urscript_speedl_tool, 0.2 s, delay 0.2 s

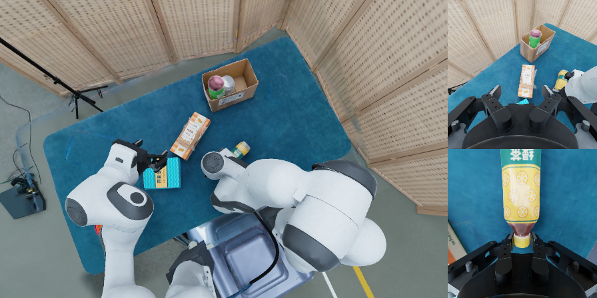R -31 1065 99, 0 100 0, 66 0 -75, 32. L -236 772 155, 25 77 59, 92 0 -39, 85. Camera 1101, 0 98 19, 100 0 0

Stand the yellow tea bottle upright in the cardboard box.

speedl(in_tool([-0.001, -0.001, -0.014, 0.01, 0.02, 0.02]), a=5) # right
rq_move(255) # right
speedl(in_tool([0.000, 0.000, 0.000, 0.00, 0.00, 0.00]), a=5) # left
rq_move(0) # left
